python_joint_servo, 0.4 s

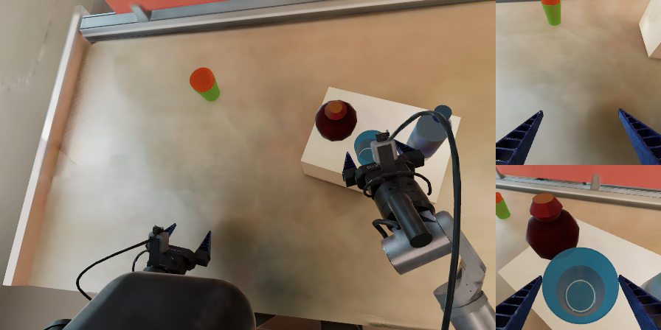R joints -1 -48 11 -123 -27 41 -70, 455 -243 182, 83 26 -49, 30 -95 0, 103. L joints 49 17 -13 -141 12 27 93, 252 209 123, 82 -14 -55, -15 -99 3, 103. Camera 159 -167 993, 29 25 -92, 7 -97 -24
right.servo_j([-0.018, -0.834, 0.183, -2.150, -0.476, 0.720, -1.223])
right.gripper.move(0.103)
left.servo_j([0.848, 0.301, -0.220, -2.465, 0.201, 0.477, 1.619])
left.gripper.move(0.103)

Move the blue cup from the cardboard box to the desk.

right.servo_j([-0.028, -0.849, 0.188, -2.140, -0.500, 0.719, -1.228])
right.gripper.move(0.097)
